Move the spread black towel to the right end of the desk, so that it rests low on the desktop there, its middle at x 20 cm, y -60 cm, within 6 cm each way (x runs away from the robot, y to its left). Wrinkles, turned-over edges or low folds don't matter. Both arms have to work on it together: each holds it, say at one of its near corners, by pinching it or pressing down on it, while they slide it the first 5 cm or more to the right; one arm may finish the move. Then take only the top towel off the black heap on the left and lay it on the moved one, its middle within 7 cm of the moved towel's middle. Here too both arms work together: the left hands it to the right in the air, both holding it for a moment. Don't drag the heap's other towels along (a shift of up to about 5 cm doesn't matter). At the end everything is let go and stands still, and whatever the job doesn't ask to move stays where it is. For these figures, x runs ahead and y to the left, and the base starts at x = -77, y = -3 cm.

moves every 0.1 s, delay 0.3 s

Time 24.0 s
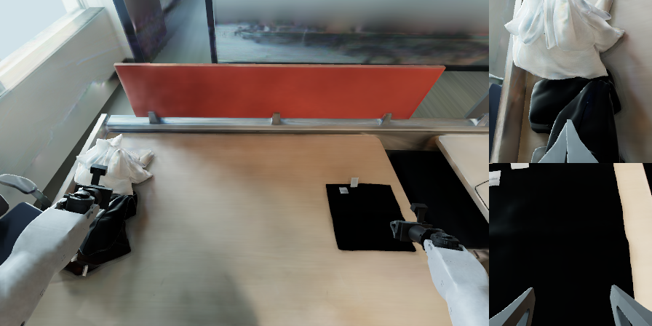C551 R647718349501573569600503496062e611641217 L376674362470568567592539503000e388620219 E500551

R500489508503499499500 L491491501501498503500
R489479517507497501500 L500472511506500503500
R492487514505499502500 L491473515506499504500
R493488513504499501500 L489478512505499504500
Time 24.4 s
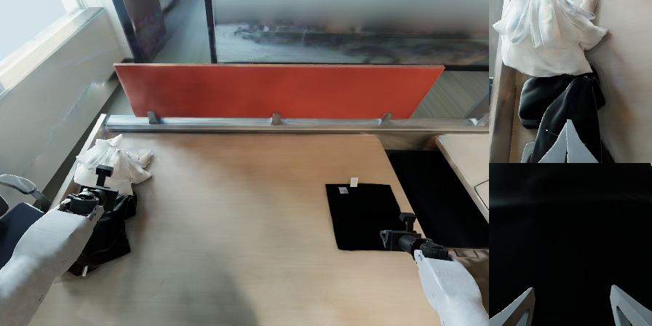C551 R643722344499573568600503499062e609643213 L383679358474572564594535499000e388620217 E500551

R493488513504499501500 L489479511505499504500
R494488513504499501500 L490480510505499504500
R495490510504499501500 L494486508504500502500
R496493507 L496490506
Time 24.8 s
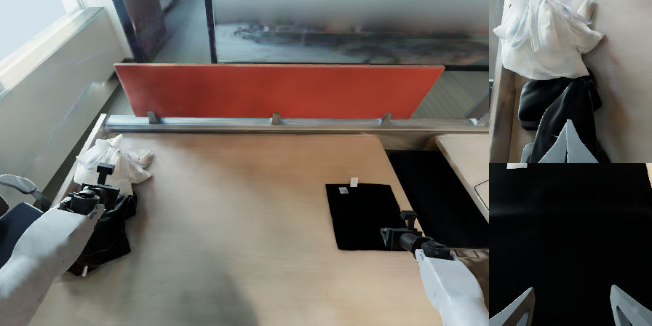C551 R642721345498573568600503499062e609643212 L383676360474571566594535500000e388620217 E500551

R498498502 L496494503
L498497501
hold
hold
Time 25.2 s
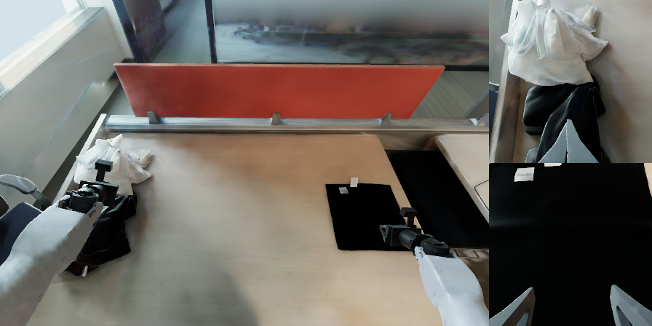C551 R641719347497571570600504500062e609643213 L382673362473568568593536501000e388620218 E500551

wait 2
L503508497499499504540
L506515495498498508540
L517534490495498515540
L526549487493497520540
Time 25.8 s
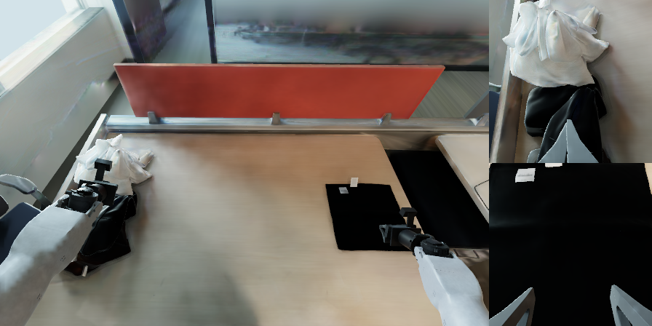C551 R641719347497571570600504500062e609643213 L381672362472567568593538501004e388620218 E500551

L533559485492496522540
L533558486493496523533
L528556488493496523517e545527518
L523553491494495522506e549525522
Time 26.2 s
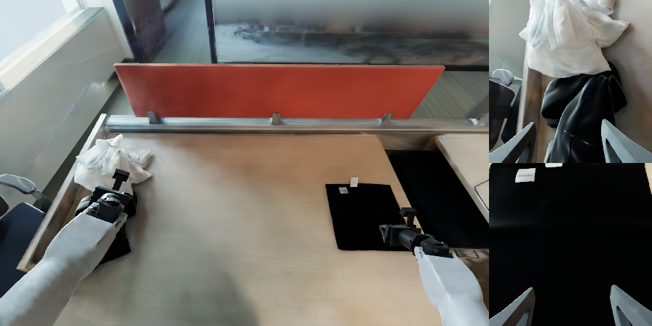C551 R641719347497571570600504500062e609643213 L386687357448559562576565502073e397627221 E500551

L514548496494496520500
L508545499494496519500
L506534501496497513500
L506523502498498508500e538511516
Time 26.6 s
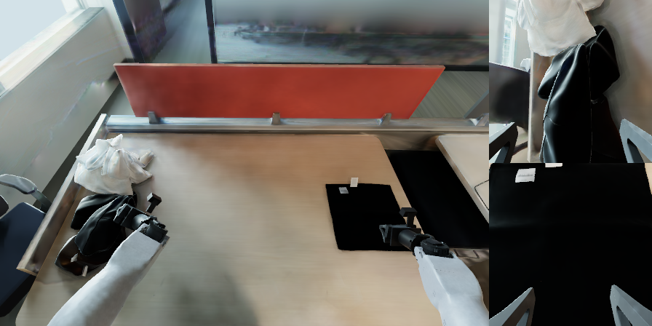C551 R641719347497571571600504500062e609643213 L394708352427543554550587499088e414637227 E500551

L506509503499499503500e524507507
L505506500
L504504499
L502502500
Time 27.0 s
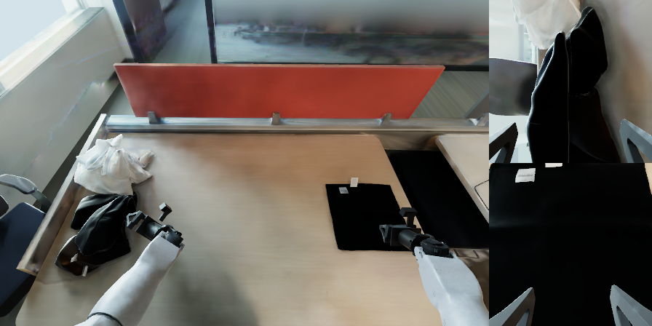C551 R641719347497571571600504500062e609643213 L395718353420533550536593497088e427641234 E500551

L502502500
hold
L494501500500501502488
L487500500501501505488
L475499500502502509493
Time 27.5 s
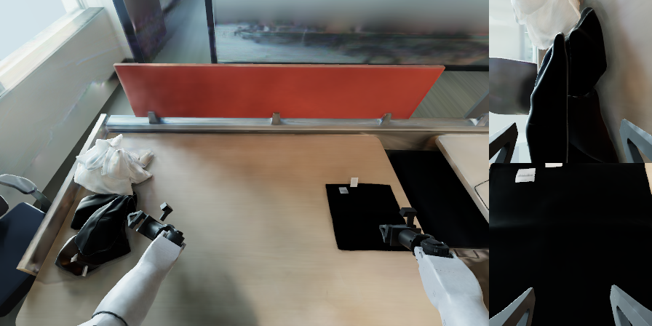C551 R641719347497571571600504500062e609643213 L396718353420534550537593496088e428642235 E500551

L463497502503503513500
L459496505502503513500e506498513
L461496507502502511500e509498517
L474499509501501505500
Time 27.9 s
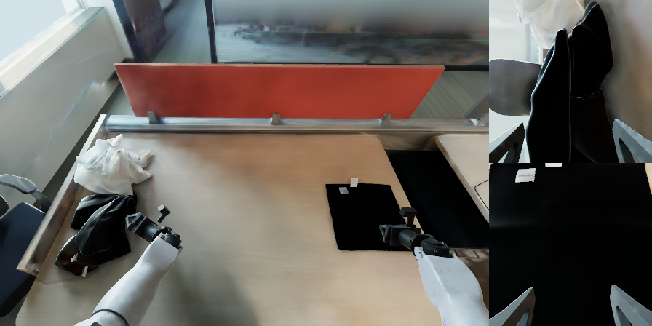C551 R641719347497571571600504500062e609643213 L390719352419527552530595497076e428641237 E500551

L486502511
L488499514
L485496516
L483496515e510494523
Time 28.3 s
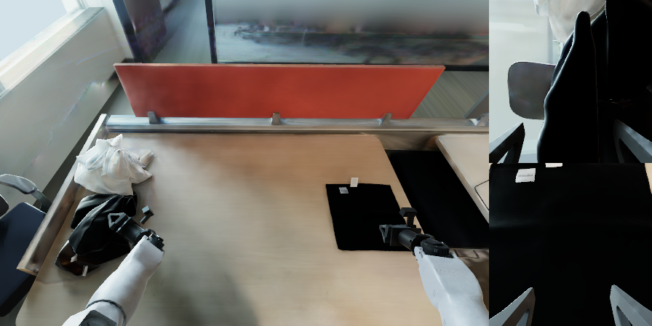C551 R641719347497571571600504500062e609643213 L374718354417515554517599497076e429639243 E500551

L484497514e512493525
L492501509
L497502507
L500501505
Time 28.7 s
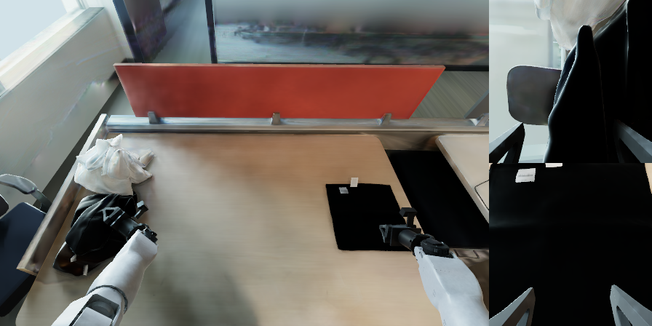C551 R641719347497571571600504500062e609643213 L366716360417514555516599498076e430637251 E500551

L501501502
L503500501
L503501500
L502501500
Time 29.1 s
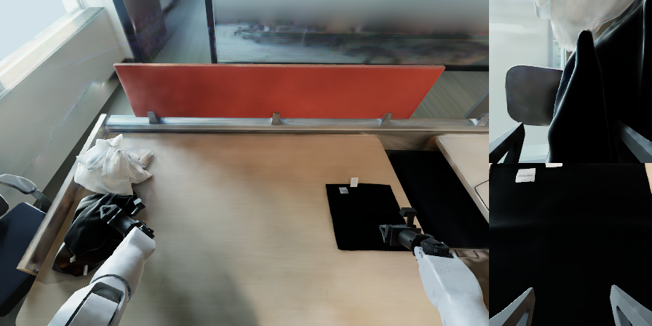C551 R641719347497571571600504500062e609643213 L364717362417515554517599498076e432635255 E500551

hold
L502501499
L501501499
hold
